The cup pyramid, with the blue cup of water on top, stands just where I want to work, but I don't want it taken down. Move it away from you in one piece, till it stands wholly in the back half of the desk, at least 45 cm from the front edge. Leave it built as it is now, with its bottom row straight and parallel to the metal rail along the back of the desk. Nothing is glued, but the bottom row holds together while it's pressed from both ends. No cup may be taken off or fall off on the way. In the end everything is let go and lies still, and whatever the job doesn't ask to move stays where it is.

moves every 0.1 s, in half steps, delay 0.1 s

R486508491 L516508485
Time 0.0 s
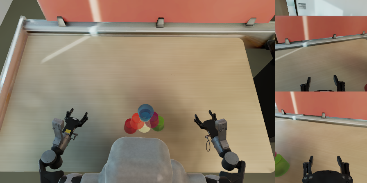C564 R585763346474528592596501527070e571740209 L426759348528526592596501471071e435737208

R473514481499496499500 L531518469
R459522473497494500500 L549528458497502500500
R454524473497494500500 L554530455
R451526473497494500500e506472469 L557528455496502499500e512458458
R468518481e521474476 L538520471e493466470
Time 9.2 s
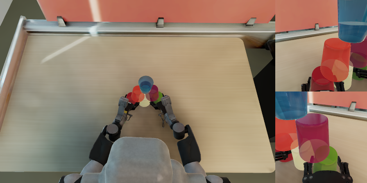C564 R528791382463535586592499540067e571755247 L493791381534534587593502463067e439755250

R484500496 L516500496
R484500496 L514500494
R484500496 L514500494
R484500496 L514500494
R484500496 L514500494
R484500496 L514500494
R485500493 L514500494
R485500493 L514500494
R486500494 L514500494
R484500496 L514500494
R484500496 L514500494
R484500501 L516500502
R484500507 L515500507500504497490
R484500518500498503490 L515500521500506497490
R484500530 L514500531499506496490
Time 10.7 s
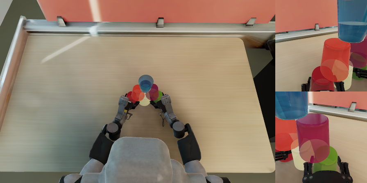C564 R529791384463535586592498540067e572755250 L493791384536534587592502462067e439755253

R483500537499500504490 L514500540
R483500537 L514500540
R483500537 L515498541
R483500539499498501490 L515498541499506499490e500496548
R483498539 L515498541499506499490e498494549
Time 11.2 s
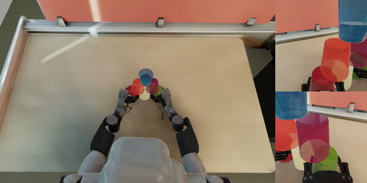C564 R529791395465535587593499538067e570755259 L493791394537534586592500461067e441754263

R481498538500500503490e501494544 L515498541
R483500537e502494542 L517498540
R484498532 L519498534500506497490
R484498524 L520498523500506497490
R481498518 L515498519
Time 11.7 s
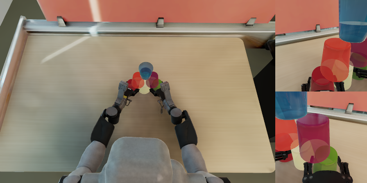C564 R529791403466534588593499536067e569754268 L493791404538535586591501459067e441753272

R480498517 L517498517
R480498514 L518498513
R480498511 L518498510e496492521
R480498508500498503490 L518498507e491492520
R479498507e505494517 L517498509
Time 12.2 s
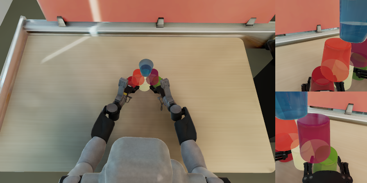C564 R529791408467534588593499536067e569753272 L494791408538534586591501459067e442751277

R479498510e508494517 L517498509
R480498505 L518498504
R484498501 L521498499
R483498497 L521498496500506497490
R483498497 L521498493
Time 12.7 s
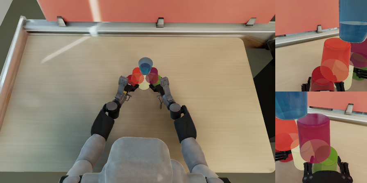C564 R529791409467534588593499536067e570752274 L493791411538534586591501459067e441751279

R483498497 L520498495
R483498497 L520498495
R482498496 L518498493
R482498496 L518498493
R482498496 L518498493
R482498496 L518498493
R482498496 L518498493
R482498496 L518498493
R482498496 L518498493
R496498499 L507498496
R507500501 L494498500
R507500501500498500514 L496498501500502497514
